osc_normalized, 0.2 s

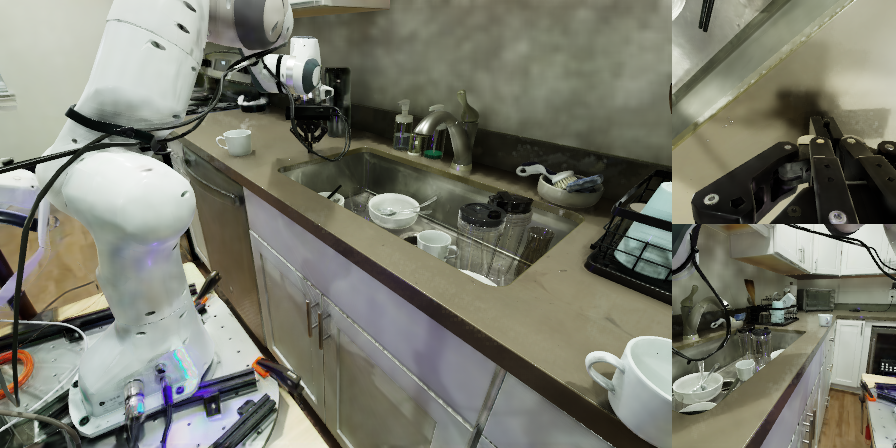R 609 422 15, 12 16 -98, -76 65 1, 5. Camera -21 -494 349, 55 67 -50, 77 -63 0

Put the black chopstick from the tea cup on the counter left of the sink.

[0.001, 0.000, 0.000, 0.000, 0.000, 0.000, 0.54]
